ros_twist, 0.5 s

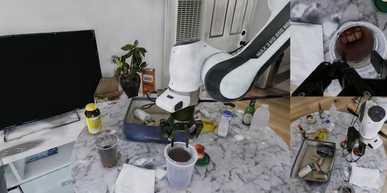R 516 212 176, 0 0 -100, -77 -64 0, 46. Camera 262 617 595, 64 -62 -45, -70 -71 -2

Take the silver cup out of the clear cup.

twist: {linear: {x: -0.003, y: -0.002, z: -0.064}, angular: {x: 0.00, y: 0.00, z: 0.00}}
gripper: {position: 0.047}
